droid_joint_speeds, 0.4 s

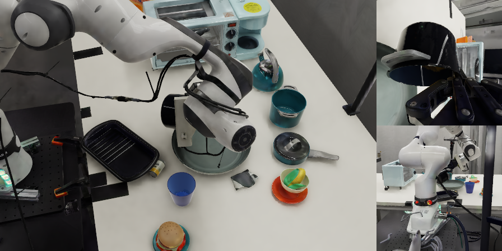R joints -2 39 -23 -95 62 78 -48, 567 11 169, -16 90 -42, 5 43 90, 5. Camera 363 -846 1031, 15 65 -75, 97 -23 0

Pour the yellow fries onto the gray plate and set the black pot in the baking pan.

[-0.20, 0.41, 0.08, 0.52, 0.17, -0.24, 0.74, 1.00]
